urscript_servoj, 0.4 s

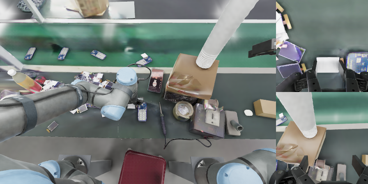R joints -72 -54 -112 -77 81 16, 373 -389 409, 46 -2 -89, -1 -100 1, 87. L joints -111 -99 -131 -40 90 -21, 342 54 19, 0 0 -100, -1 -100 0, 45. Camera 72 7 750, 44 1 -90, 1 -100 -1
servoj([-1.2523, -0.9437, -1.9615, -1.3517, 1.4153, 0.2784]) # right
rq_move(1) # right
servoj([-1.9343, -1.7338, -2.2868, -0.6922, 1.5715, -0.3668]) # left
rq_move(125) # left

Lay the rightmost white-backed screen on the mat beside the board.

servoj([-1.9348, -1.7476, -2.2917, -0.6778, 1.5714, -0.3690]) # left
rq_move(81) # left
